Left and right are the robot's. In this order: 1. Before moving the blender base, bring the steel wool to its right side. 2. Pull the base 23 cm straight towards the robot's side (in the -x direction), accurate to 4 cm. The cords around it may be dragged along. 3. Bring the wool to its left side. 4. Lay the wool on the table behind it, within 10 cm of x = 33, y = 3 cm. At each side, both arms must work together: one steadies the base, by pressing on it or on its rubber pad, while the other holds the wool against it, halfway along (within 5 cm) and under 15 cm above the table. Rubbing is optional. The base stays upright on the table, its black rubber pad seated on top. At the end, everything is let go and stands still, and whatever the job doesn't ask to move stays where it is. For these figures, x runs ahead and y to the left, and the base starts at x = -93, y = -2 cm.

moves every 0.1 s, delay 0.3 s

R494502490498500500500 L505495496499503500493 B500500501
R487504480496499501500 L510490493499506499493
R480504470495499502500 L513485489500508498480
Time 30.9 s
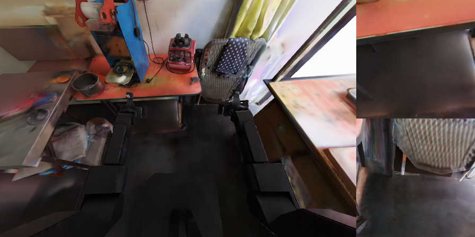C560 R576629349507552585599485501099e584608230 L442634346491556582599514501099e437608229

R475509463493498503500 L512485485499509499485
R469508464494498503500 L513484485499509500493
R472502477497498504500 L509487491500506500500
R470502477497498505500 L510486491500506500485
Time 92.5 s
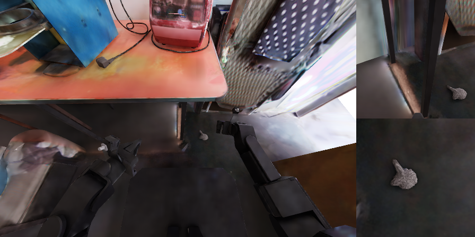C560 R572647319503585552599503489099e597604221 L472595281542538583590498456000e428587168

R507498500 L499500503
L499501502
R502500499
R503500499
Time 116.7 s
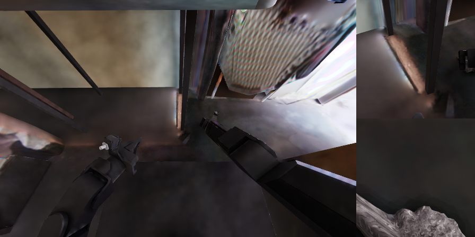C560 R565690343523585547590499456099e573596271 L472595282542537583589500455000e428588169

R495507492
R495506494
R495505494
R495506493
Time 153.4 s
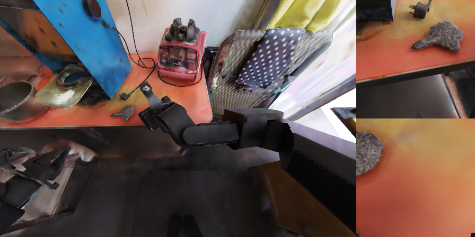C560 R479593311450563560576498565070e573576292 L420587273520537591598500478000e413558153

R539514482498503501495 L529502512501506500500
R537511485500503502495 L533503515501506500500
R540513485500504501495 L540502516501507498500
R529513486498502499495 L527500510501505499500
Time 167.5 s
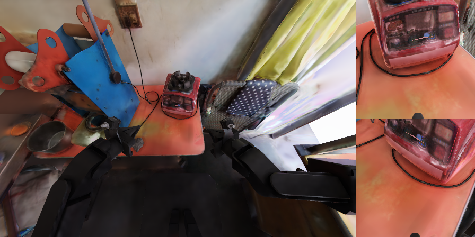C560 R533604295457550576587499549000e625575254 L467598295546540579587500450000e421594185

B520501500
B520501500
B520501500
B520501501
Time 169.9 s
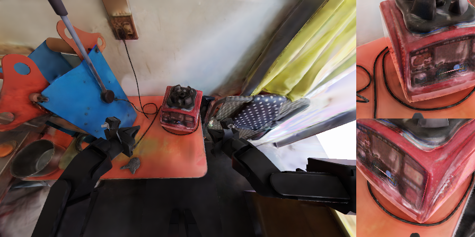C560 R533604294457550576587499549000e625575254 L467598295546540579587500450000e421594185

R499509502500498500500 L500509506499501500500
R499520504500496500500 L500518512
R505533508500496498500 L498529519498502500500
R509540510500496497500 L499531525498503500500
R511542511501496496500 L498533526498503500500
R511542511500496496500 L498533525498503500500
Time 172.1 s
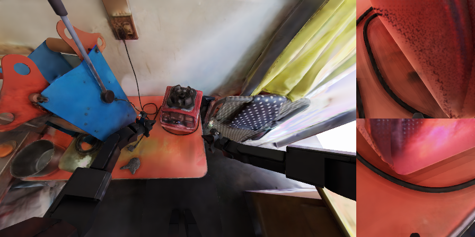C560 R539658310435550557566500575000e619578261 L471649329560546565575494434000e421602229

R485497534 L503517527498505501500
R484498532503500502500 L504513522499507501500
R481502526 L506516513499511501500
R479501522 L502511513498507501500
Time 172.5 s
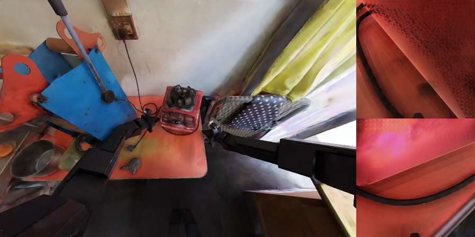C560 R541660319435550557566500575000e615578265 L475656339566545560569494428000e423600245

R500500500500500500505 L500500500500500500500 B500500500
R500500500500500500505 L500500500500500500500
R498499501500500500505 L504493496503501496500
R500500502500500500505
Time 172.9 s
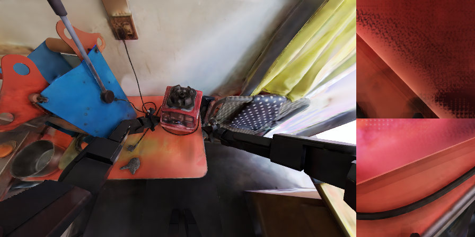C560 R541663325435549558566500575000e612579268 L479661341572546552561493421000e425597255

R499500501500500500505 L498499501
R499500502500500499505 L498498501
R498500503 L498499501
R495499505 L498499501
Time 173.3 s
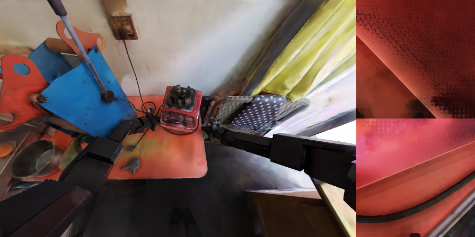C560 R540662325434549558566500575000e612579269 L480660340574543552561493421000e425597255

R491497508
R487496511
R484496512
R480495515
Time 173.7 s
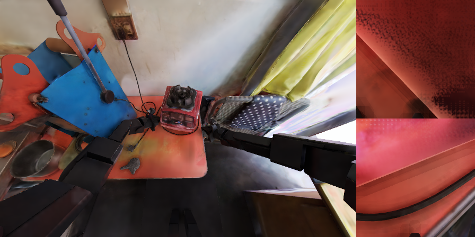C560 R541663325435550557566500575000e612579269 L480660340573543552561493421000e425597255

R476495516
R472495516
R500500500500500500505
R500500500500500500505
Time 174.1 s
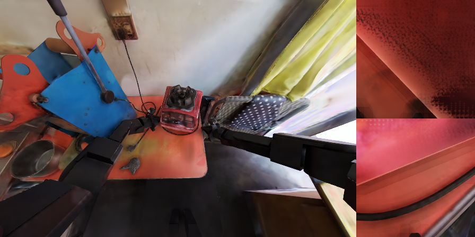C560 R541663325435551557566501575000e612579269 L480660340573544552561493421000e425597255

R503499500500499500505
R504499500500500500505
R504500501501500500505
R504500501500500499505
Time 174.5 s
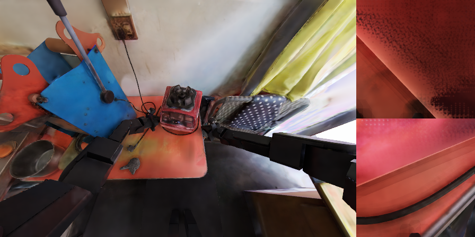C560 R540663326436551557567500575000e611579269 L480660340573544552561493421000e425597255

R506501501500500498505
R505500501500500499505
R505500501500500499505
R505498502501500499500 L499500500500501501500
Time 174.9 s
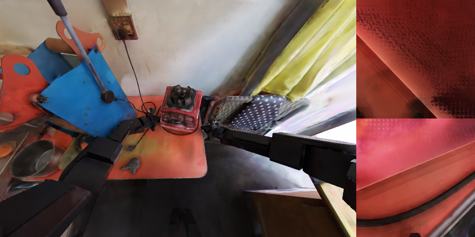C560 R540663326435551557566501575000e611579269 L480660340573544552561493421000e425597255

R505496503502500500500 L498500501
R502493503503499501500 L497501501500502502500
R500492502503499501500 L496500504500503502500
R500492502 L494499505
R496493502502498501500 L492500507500501503500
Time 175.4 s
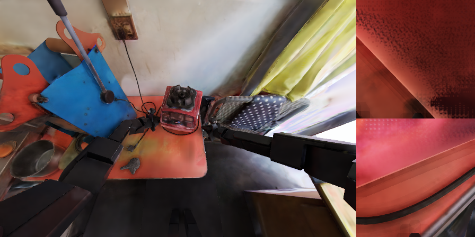C560 R541662326435550557566500575000e612578269 L480660340574544551560493420000e425597255

R492492504502498502500 L492502505499501503500
R492494503 L493501504
R490495505 L494500506
R487495506 L495501505
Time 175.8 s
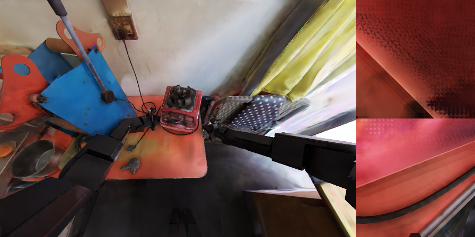C560 R542661326435548558566499575000e613578269 L480660340575545549558493419000e425596257

R485495506 L496501505
R483495507 L496500507
R482495509 L497500508
R480495509 L497499507
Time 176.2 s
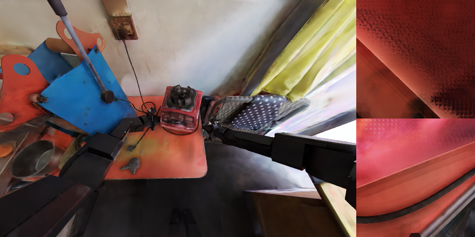C560 R542661326434549558566499575000e613578269 L480661341574546548557493418000e425596259

R500500500500500500505 L500500500
R500500500500500500505 L500500500500500500500
R497500500500500500505 L498496496
R497498502500500500505 L497497497
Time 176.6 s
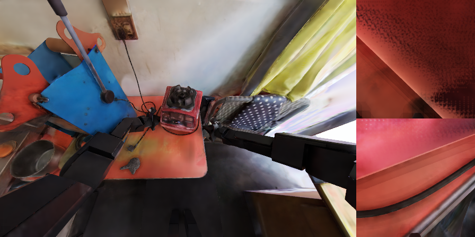C560 R543662326435550558566499575000e613578269 L480662341574546548558493419000e425595259

R496498502500499500505 L497497498e497501495
R496498502501499501505 L496500498
R497498502501500501505 L497500498
R497499501500500500505 L497501498
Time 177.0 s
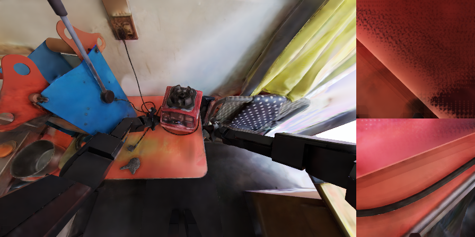C560 R543663326436550558566499575000e613578269 L480661341575546548557493418000e425596259

R496499501500500500505 L497500498
R496498501500500501505 L497500498
R496498500500499501505 L498500499
R496498500500500501505 L498501499
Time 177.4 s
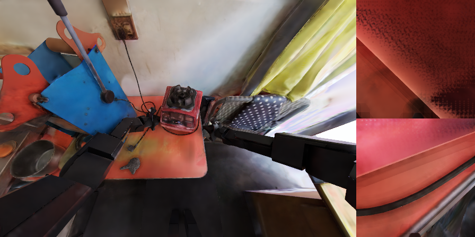C560 R543663326436550558566499575000e613578269 L480661341574546548558493419000e425596259

R497499500500500500505 L498501500
R496499500500500500505 L498500500
R496498500500499501505 L498500500
R497499499500499501505
R498499501501500500505 L498500500
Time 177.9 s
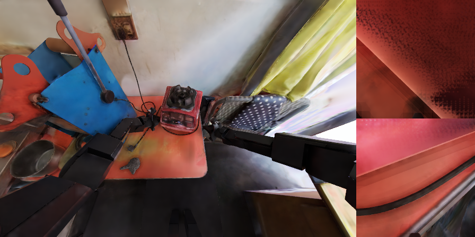C560 R543663326436550558566499575000e613578269 L480661340575546548557493418000e425596258

R499499501500500500505
R498499500500500500505
R498499500500500500505
R498497500500499501500
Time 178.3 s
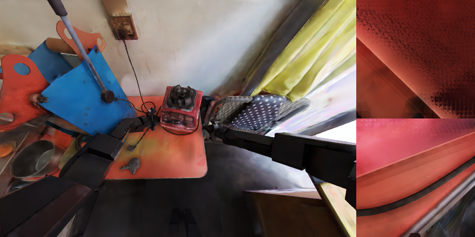C560 R543663326436550558566498575000e613578269 L480661340575546548557493418000e425596258

R498494500
R498490502502499502500
R496486503502498503500
R495488504
R495490507
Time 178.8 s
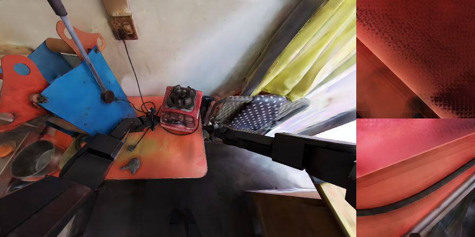C560 R543662326435549558566499575000e613578269 L480661340575546548557493418000e425596258

R494493507
R492494507
R491495507
R487494507
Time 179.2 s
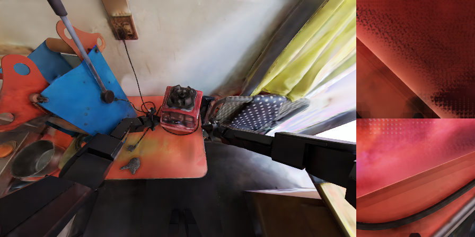C560 R540660326433548556565500576000e613578269 L480661340575546548557493418000e425596258

R484495507
R481495507
R481494507502499502500
R485495507
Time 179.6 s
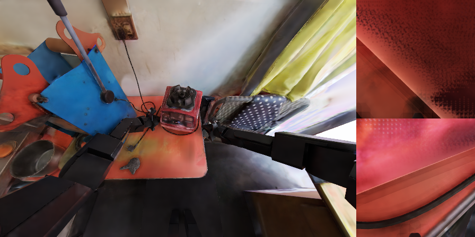C560 R541661326434549557565499576000e612578269 L480661340575546548557493418000e425596258

R490495506
R490496506
R490496506
R490496506
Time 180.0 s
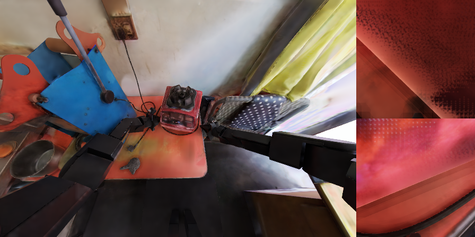C560 R538660327434548557565500576000e611578270 L480661340575546548557493418000e425596258

R492496505
R496498503
hold
hold
hold
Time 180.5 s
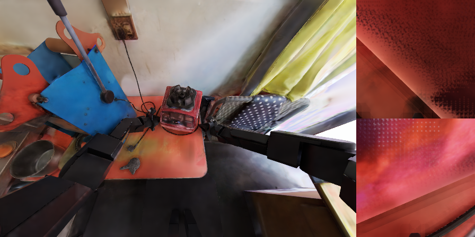C560 R536659328433547557565499576000e610579271 L480661340574546548557493418000e425596258

hold
hold
hold
hold
L500499501
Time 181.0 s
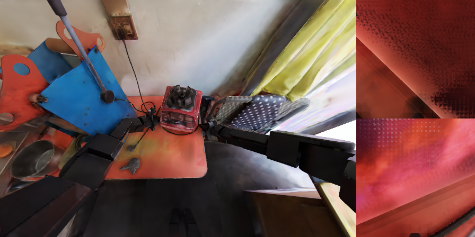C560 R536660328433547557565499576000e610579271 L480661340574546548557493418000e425596258

R499501500 L501500501
R497502501 L502500502
R495503501 L503500503
R495503500 L505500504
R496504500 L506502503
R497504500 L508502503500501501500
R496503500 L509502503
R496502499 L512500504
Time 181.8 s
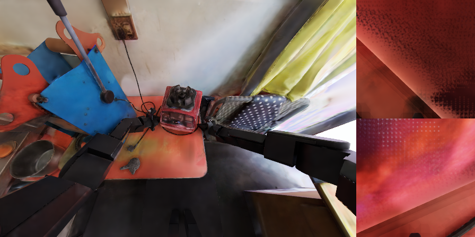C560 R534660329433547557565499576000e608580271 L480661340574546549557493418000e425596258

R496502499 L513499504
R496503499 L515499504
R496503499 L516499504
R495502499 L517499504
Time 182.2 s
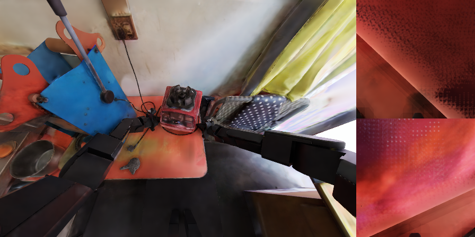C560 R532661329433547558565499576000e606581272 L479662340574547549557494418000e425596258

R496502499 L519499504
R498502499 L518499504
L516499504
L516499503
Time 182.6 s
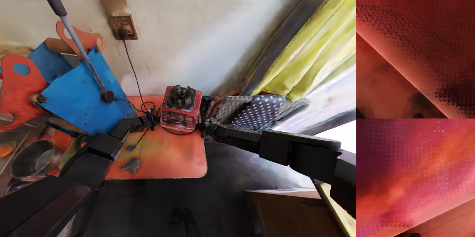C560 R530662330433547558565499576000e605581272 L479662341574547549557494418000e425596259

L516499503
L516499503
L516499503
L515499501
L514499500
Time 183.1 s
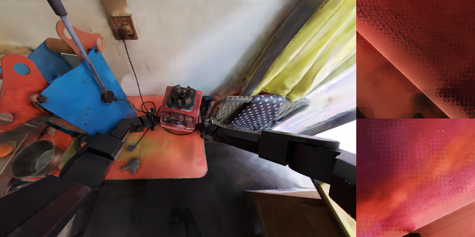C560 R530662330433547558565499576000e605581272 L479662341573547549558495419000e425596259

L513499499
L508498499
L502498501
L502498501
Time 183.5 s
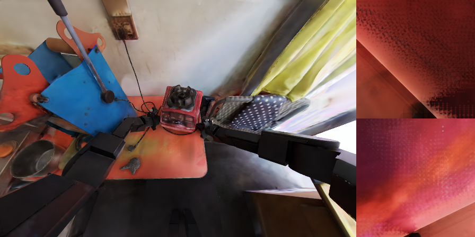C560 R530662330433547558565499576000e605581272 L482662342574547549558494418000e426596260

L502498501
L502498501
L502498501
L502498501
L501498501
L502498501
L501498501
L502498501
L501498501
L501498501
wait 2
R486489501500498504500 L514489500501501496500
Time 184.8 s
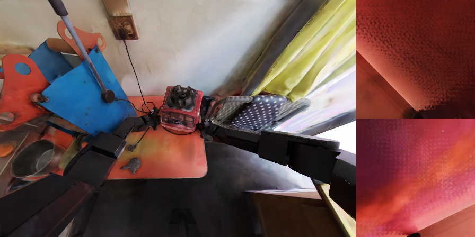C560 R530662330433547558565499576000e605581272 L483662342574547548557494418000e427596260

R471478503502496507500 L529480502502503492500
R460472503503495509500 L540474501503505489500
R450465501504494512500 L550468500504506487500
R451465495504494512500 L550469494505506487500
R451466490504494512500 L550469489505506488500
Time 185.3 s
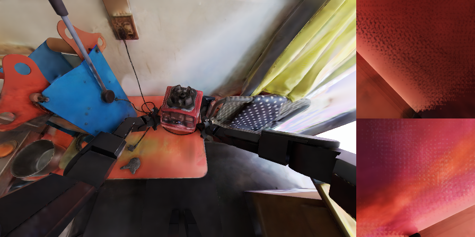C560 R530662330433547557565499576000e605581272 L483662341574547548557493418000e427596260

R450466485503494512500 L551469483505507488500
R452466478502494513500 L551469480505508488500
R452466472502493513500 L552469478505508488500
R450466468501491514500 L551469478505508488500
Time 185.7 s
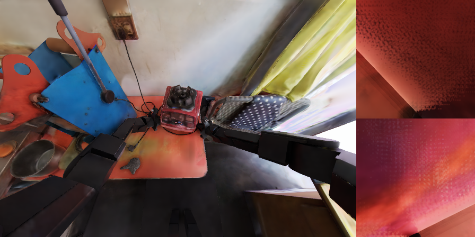C560 R530662330434547559565498576000e605581272 L483662341573547549559492420000e427597257

R446466465500491515500 L549469478505508488500
R445467464500491515500 L548470477505509488500
R445466468501490515500 L548470483505508489500
R443466466500490515500 L548471482505508489500
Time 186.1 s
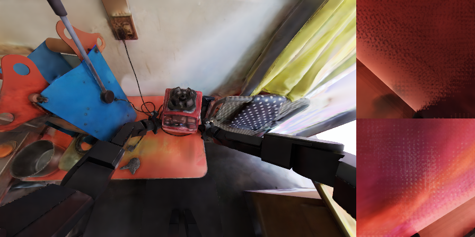C560 R532662327436547561567495574000e607582270 L484662334574546549559492420000e426599251

R443466469500490515500 L548472484505508489500
R442466471500490516500 L548472487504508489500
R442467474500490515500 L549472490504508489500
R442467475500490515500 L549473490504508489500
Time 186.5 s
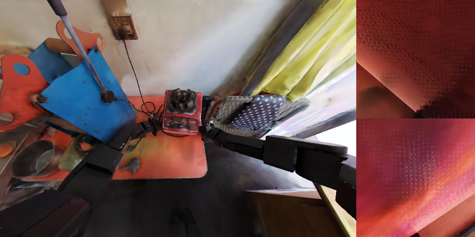C560 R532661325437547562567494574000e608582269 L484661331574545550559493419000e425600247

R441467475500490515500 L549473491504508489500
R441466475500490515500 L550473491504508489500
R441466475500490515500 L551474491504508489500
R440466475500490515500 L552474491504508488500
R441466475500490515500 L552474491504508489500
R441466475500490516500 L552474491504508489500
R442467474500490516500 L552474491504508489500
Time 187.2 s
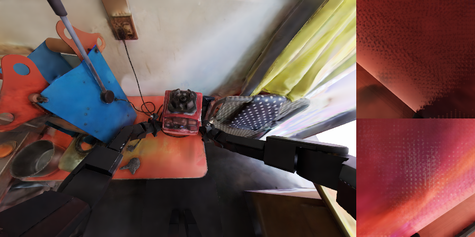C560 R533661325437547562567494574000e608582268 L484661331574546549559493419000e425600247

R442467474500490515500 L551474491504508489500
R442467475500490515500 L551474491504508489500
R500500500500500500505 L500500500500500500500
R500500500500500500505
R498499497499499501505 L502498499
R497499496499500501505 L502498499
R497499497500500501505 L502498499
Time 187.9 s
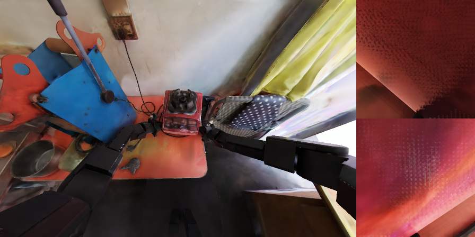C560 R532661325436547562567494574000e608582268 L484661331574545550559492419000e425600247

R497499497500500502505 L502498499
R497499497499500502505 L502499499
R500498498 L499499499
R502498498 L497500499
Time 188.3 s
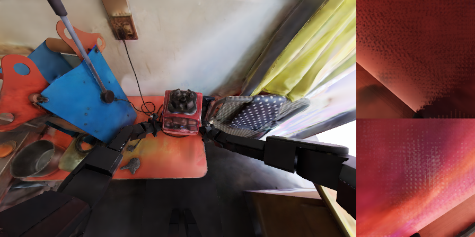C560 R532662324436547561567494574000e608582268 L484661331574545549559492419000e425600247

R507497497 L492501499
R511497496 L488503499
R516497495 L487504504
R518497495 L486505509
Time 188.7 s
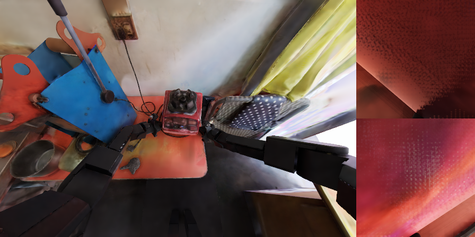C560 R532662324436547561567494574000e608582268 L484661331575544549558492419000e425600247

R518498502499498500500 L488505515499498503500
R518500509498496500500 L490507515499498504500
R520501517498495499500 L494509513498498503500
R520500524499496498500 L495508513498498503500
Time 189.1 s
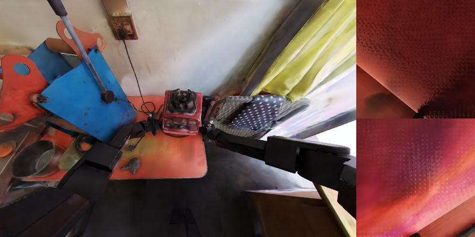C560 R532661324434545560565496576000e609581268 L483659334576542549557492418000e424599250

R520502526500498498500 L494507514498498503500
R513504521499498498500 L493507513498498503500
R505505513498498499500 L492508508499498503500
R495502509 L495508503
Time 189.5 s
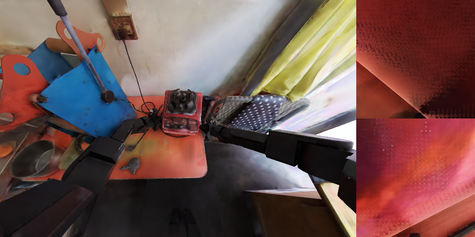C560 R535660328428545552558500581000e609578272 L484660340575543550558493419000e427597256

R494502506 L498510498498499502500
R495502503 L498508498
R495501503 L499506498
R495502503 L501505498
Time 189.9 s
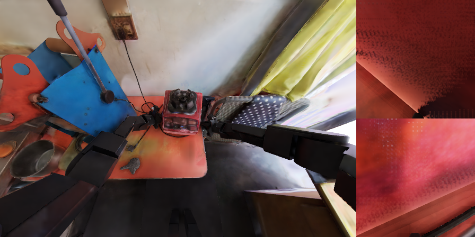C560 R537661331426546549556501583000e607577275 L485660344574544551559493420000e428596260

R495501503 L501505498
R494501503 L503504497
R494501503 L505505496
R496501503 L504504496
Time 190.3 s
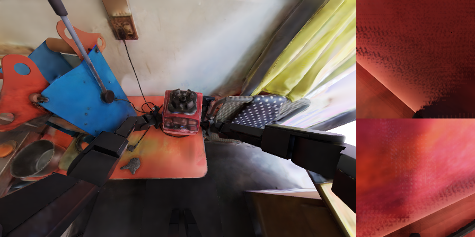C560 R535661332426546549556501583000e606578275 L485661344574545551559494420000e429597261

R497500502 L503505495
R497500502 L503504495
R497500502 L503505495
R497500502 L503504495
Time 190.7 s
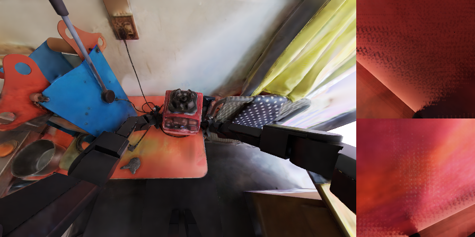C560 R534662332427546549556501583000e605578276 L486661344573545551560494420000e429597261

R497500502 L503505495
R497499502 L503503496
R497499502 L503503496
R497499502 L503503496
R484489499502497503500 L517492499501502496500
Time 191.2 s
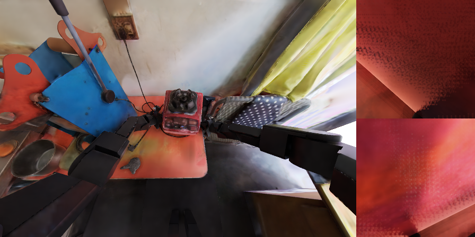C560 R534662332427547550556501583000e605578276 L486661345573546551560494420000e430597261

R469479497502495507500 L532481502502504493500
R459472496503494510500 L543474501503505490500
R449465495503493512500 L553468500504506487500
R449466489503493512500 L552469494504506488500
R449467483503493512500 L551469488505507488500
